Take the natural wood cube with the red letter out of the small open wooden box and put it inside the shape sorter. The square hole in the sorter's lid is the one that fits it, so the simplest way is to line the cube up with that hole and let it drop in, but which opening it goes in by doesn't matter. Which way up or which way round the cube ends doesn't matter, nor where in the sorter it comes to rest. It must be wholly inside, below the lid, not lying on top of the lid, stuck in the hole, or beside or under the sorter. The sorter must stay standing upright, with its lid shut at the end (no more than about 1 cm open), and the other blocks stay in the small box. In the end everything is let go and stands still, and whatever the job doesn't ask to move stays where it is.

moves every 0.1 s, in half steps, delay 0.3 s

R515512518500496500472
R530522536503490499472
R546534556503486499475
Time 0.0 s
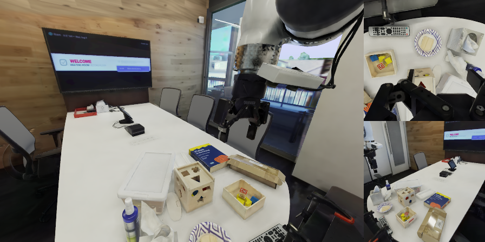C520 R536545330492599491408490462088e632436270

R554542570504482499485
R555546574504482499494
R555550572504480499500
R554550571504480499500
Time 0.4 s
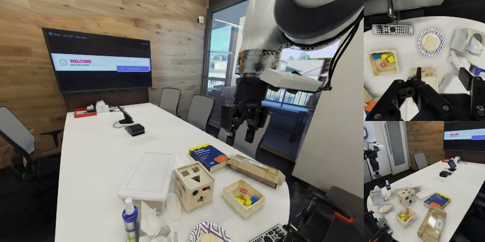C520 R540548334494599491409491459063e632436271

R550550568504480499500
R550554568506480500500
R550556568506480500500
R550558564507480498500
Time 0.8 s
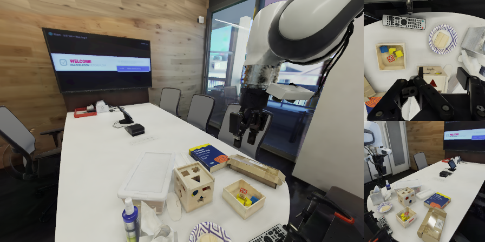C520 R549555344495600492413492451060e629435275

R548560563505478498500
R546564563505478498500
R544564562504480499500
R543570559504480499500
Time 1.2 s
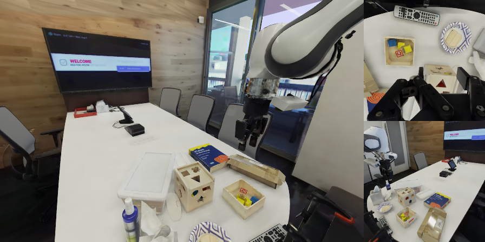C520 R557563353496600494417493444060e626435281

R542576557504478499500
R540576554505478498500
R537580551505480498500
R534584550505480498500
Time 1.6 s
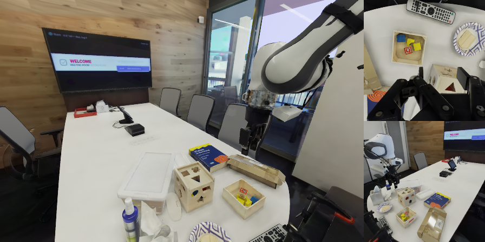C520 R563572361497600495423495437060e622435289

R530584548504480499500
R527588545504478499500
R523592544504478499500
R520592545505480498500
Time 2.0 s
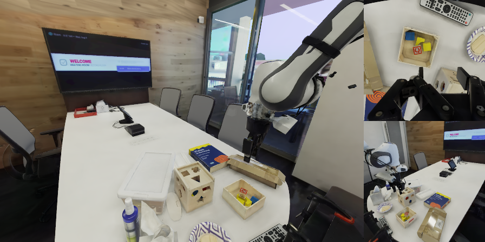C520 R569584367499600497429497430060e616437300

R515594541505482498500
R512596538504484499500
R509592535503486499500
R504572531503488499500
